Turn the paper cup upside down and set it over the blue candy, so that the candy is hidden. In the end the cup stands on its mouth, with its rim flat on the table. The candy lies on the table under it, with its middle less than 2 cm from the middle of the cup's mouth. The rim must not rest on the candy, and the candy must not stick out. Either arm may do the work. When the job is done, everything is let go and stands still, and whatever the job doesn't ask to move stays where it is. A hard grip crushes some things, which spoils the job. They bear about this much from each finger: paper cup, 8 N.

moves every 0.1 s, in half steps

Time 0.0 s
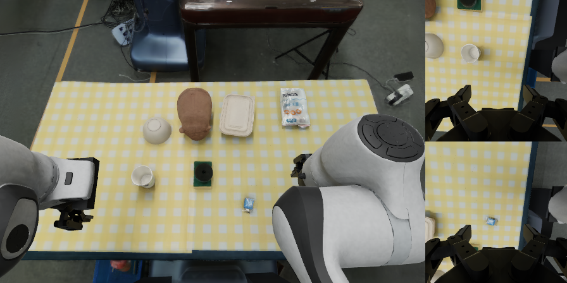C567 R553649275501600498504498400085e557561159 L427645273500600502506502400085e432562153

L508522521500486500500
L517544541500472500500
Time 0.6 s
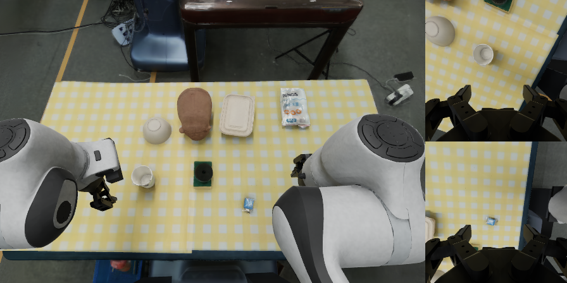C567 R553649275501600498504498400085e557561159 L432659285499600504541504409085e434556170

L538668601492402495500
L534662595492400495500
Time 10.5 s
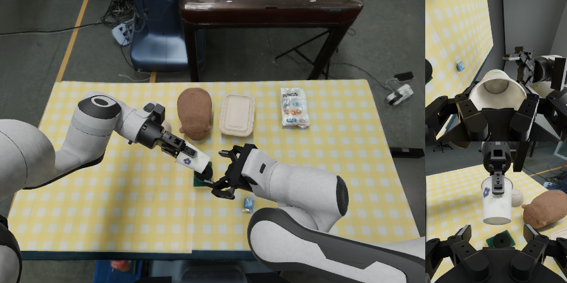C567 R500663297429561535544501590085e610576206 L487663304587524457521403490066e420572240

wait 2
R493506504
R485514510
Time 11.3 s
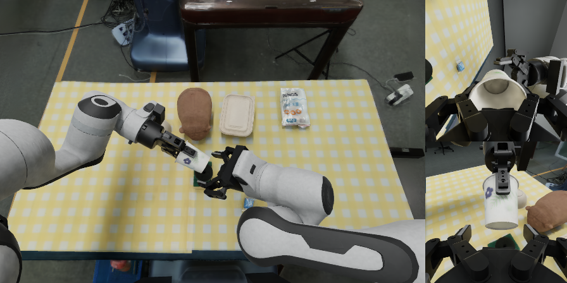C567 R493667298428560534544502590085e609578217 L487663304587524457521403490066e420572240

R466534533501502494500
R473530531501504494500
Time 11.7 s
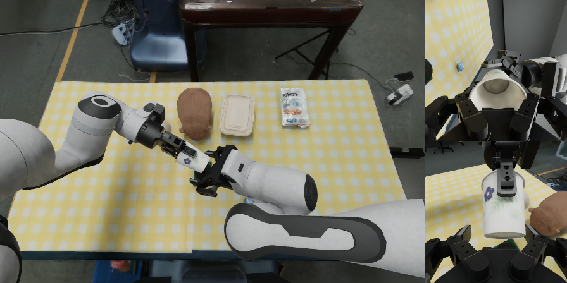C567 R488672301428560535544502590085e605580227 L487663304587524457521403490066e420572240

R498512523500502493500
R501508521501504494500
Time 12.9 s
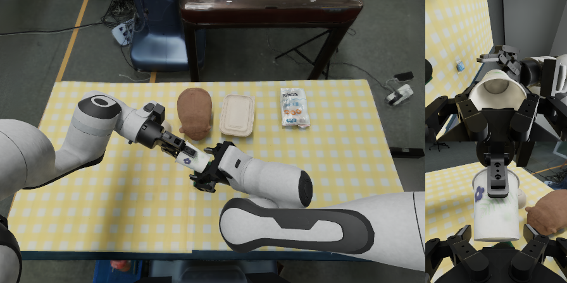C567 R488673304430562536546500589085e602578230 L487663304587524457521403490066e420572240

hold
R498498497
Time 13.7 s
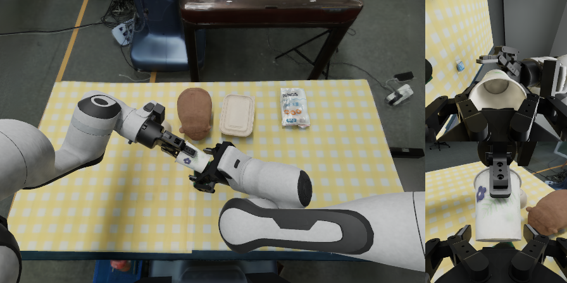C567 R488673303430562536545500589085e601578229 L487663304587524457522403490066e420572240

R502500499500500500464
R502498499500500500464
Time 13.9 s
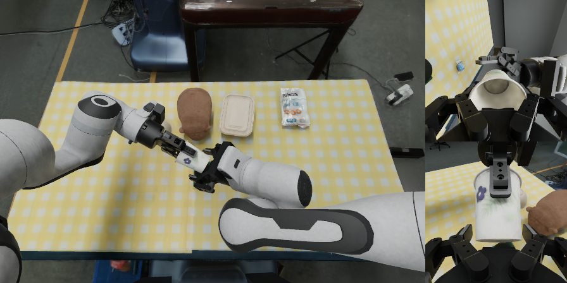C567 R488673303430562536545500589077e601578229 L487663304587524457522403490066e420572240

R502498499500500500468
R502500499500500500477
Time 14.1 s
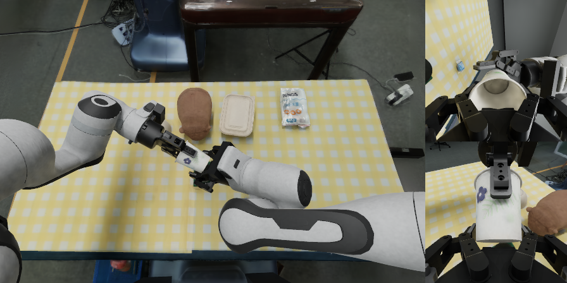C567 R488673303430562535545500589059e601578229 L487663304587524457522403490066e420572240

R503500501500500500486
R503500501500500500495
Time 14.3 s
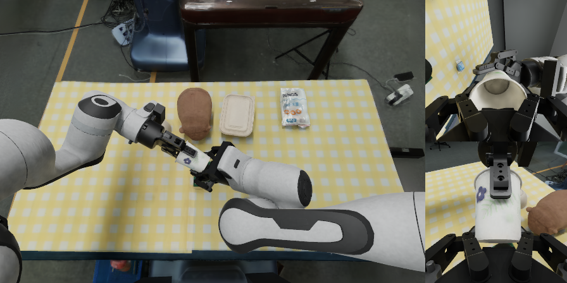C567 R488673303430562535545500589050e601578229 L487663304587524457522403490066e421572240

hold
hold
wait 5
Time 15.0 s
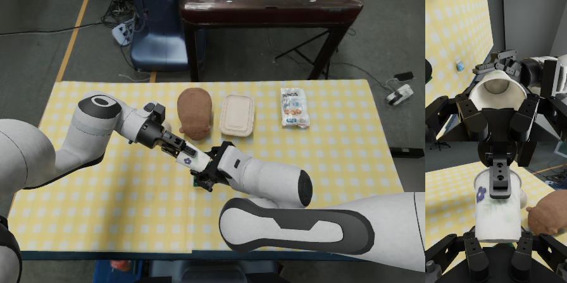C567 R488673303430562535545500589050e601578229 L487663304587524457522403490066e421572240

L497502499502500499519
L497502499502500499519
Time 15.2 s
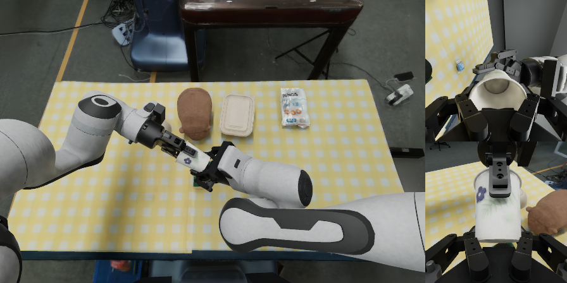C567 R488673303430562536545500589050e601578229 L487663304587524457522403490074e421572240

L497502499502500499516
L499502498502500499507
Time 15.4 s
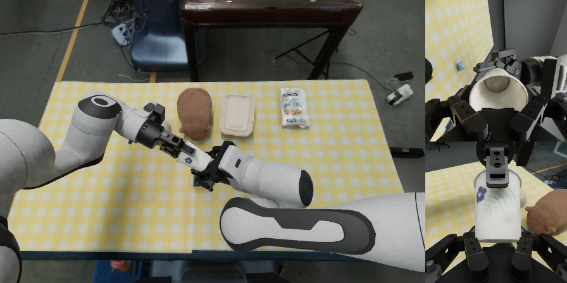C567 R488673304430562536546500589050e602578229 L487663304587524457522403490085e421572240

R496500498
R496500498
R496500498
R496500498
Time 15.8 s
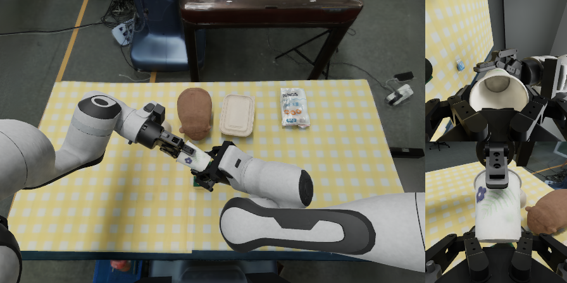C567 R488673304430562536546500589050e602578229 L487663303587524457522403490085e420572240

R498500497
hold
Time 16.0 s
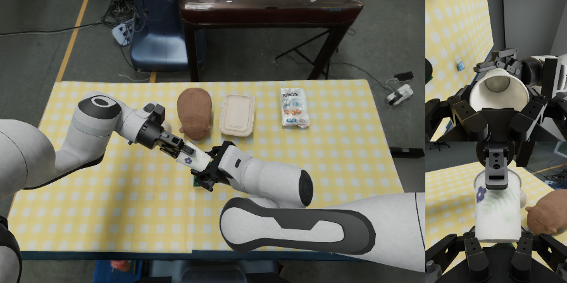C567 R488673304430562536546500589050e602578229 L487663303587524457521403489085e420572240

hold
L495498503
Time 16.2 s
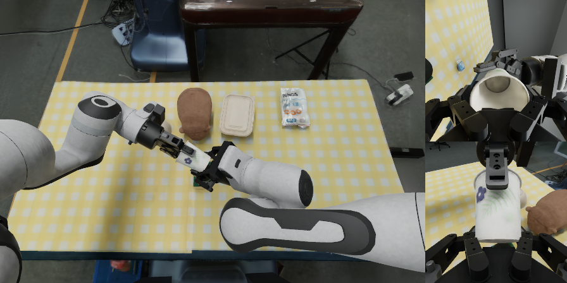C567 R488673303430562535545500589050e602578229 L487663303587524457521403489085e420572240

L490496506
L480492513
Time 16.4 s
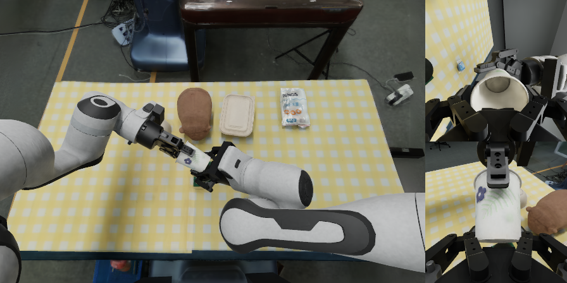C567 R488673303430562535545500589050e602578229 L486663304587524457521403489085e420572240

L472490515
L463486521
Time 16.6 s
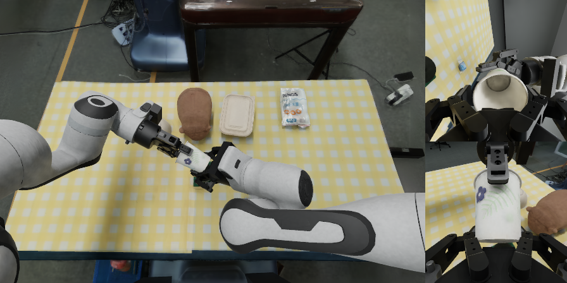C567 R488673303430562535545500589050e602578229 L484663304587525458522403489085e420572239

L457482525
R503498501497504502500 L448478530
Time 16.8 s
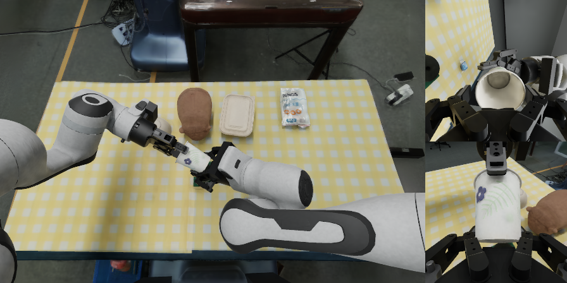C567 R488673303430562535545500589050e602578229 L481662306587525458522403488085e419572239

R504494500492506505500 L443476533
R511490495479516511500 L433476540
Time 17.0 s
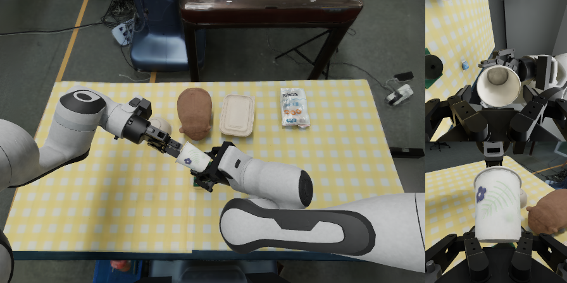C567 R488673303430562535546502589050e602578229 L476660307587526459522403487085e418572239

R516486492466524517500 L426476544494504499500
R528484485451532524500 L425480542497504507500
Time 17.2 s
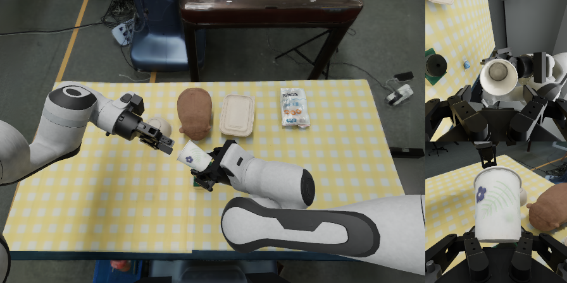C567 R489672303430562534551511585050e603578227 L471658310587527459523404486085e416572239

R535482480440540528500 L426482537499502513500
R547480473429548533500 L428482521504502526500
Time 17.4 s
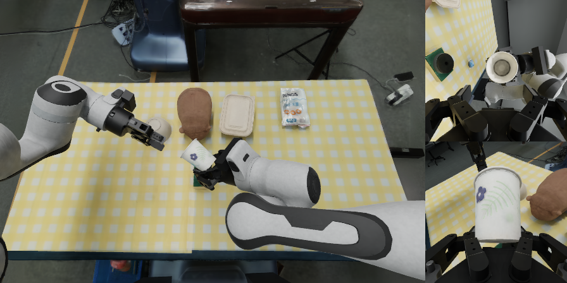C567 R492671301429563532558526577050e605577222 L465658312586530460526405485085e415572239

R555476468421554536500 L429478504509502532500
R566476458412560537500 L428472484514502545500
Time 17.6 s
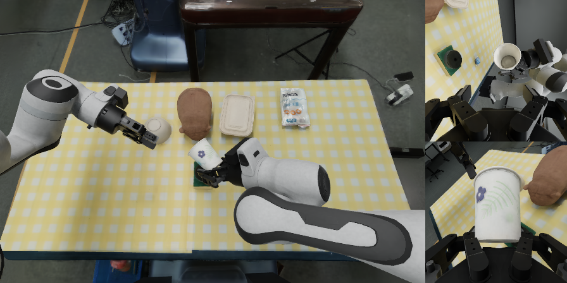C567 R496670299428564529565545561050e607576216 L459657312583538459533407481085e415571237

R574476453407564537500 L425468471520500554500
R581480449400568537500 L425468455525498562500
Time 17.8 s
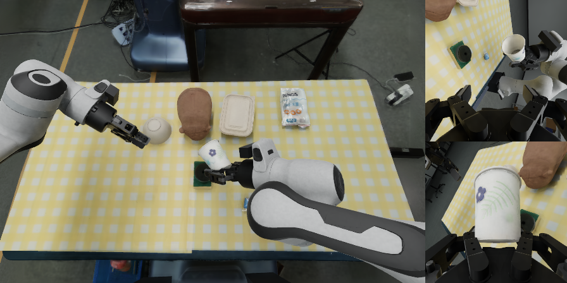C567 R502669296427563525568563538050e609575207 L452655311577550461544414476085e417567232

R586484446396570534500 L428470442528496567500
R588490445393572532500 L429474429533494571500
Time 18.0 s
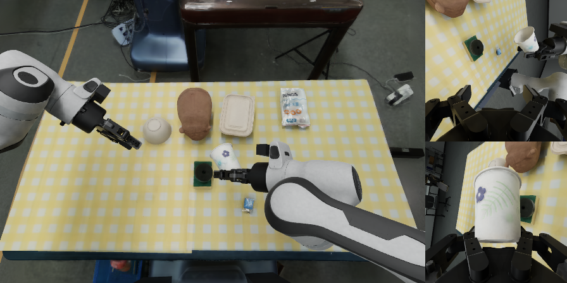C567 R508667292425562521565576508050e609573196 L446653307568565465557424469085e421561223

R591496445390572529500 L430476419534494573500
R586504448389572523500e418448400 L433476412534494573500
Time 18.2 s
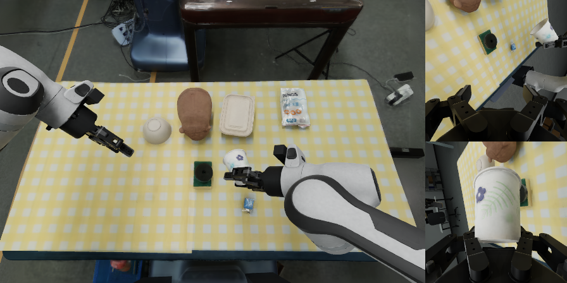C567 R515666288423561517557578476050e606571187 L440651302554579471569438463085e426557211

R582508453390572520500e408446425 L435478408535492570500
R570514461392568516500 L438480409534492569500
